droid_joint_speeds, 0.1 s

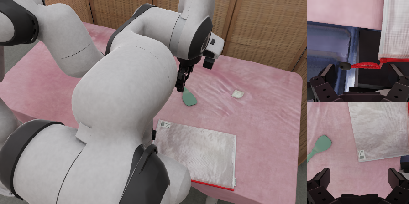R joints -1 -40 -1 -151 0 114 45, 345 -262 319, 4 1 -100, -100 3 -4, 85. L joints -22 25 -44 -145 16 159 -132, 108 -180 16, -21 -2 -98, 14 -99 -1, 77. Camera -217 -372 943, 56 22 -80, 37 -93 0

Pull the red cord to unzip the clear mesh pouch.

[0.00, 0.00, 0.00, 0.00, 0.00, 0.00, 0.00, 0.00, 0.00, -0.01, -0.02, 0.00, -0.01, 0.00, 0.00, 0.09]
